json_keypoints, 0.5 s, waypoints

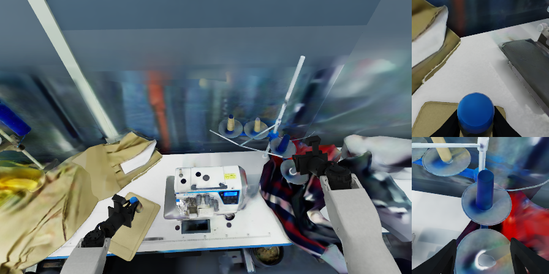R 634 -324 337, 82 8 -56, 17 -98 10, 54. L 516 364 161, 85 -32 -42, -35 -94 0, 30. Base. Camera 157 60 1001, 66 0 -75, 0 -100 0
{"right": {"points": [534.6, -334.2, 403.8, 627.4, -287.7, 333.1, 639.7, -360.4, 340.3]}, "left": {"points": [414.5, 402.5, 211.5, 507.7, 340.9, 161.1, 525.1, 387.8, 160.9]}, "base": [0.0, 0.0, 0.000]}

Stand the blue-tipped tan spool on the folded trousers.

{"right": {"points": [572.6, -318.9, 400.8, 669.7, -281.5, 330.2, 674.6, -356.0, 337.4]}, "left": {"points": [418.2, 405.8, 169.6, 513.2, 349.0, 119.4, 527.0, 386.3, 119.1]}}
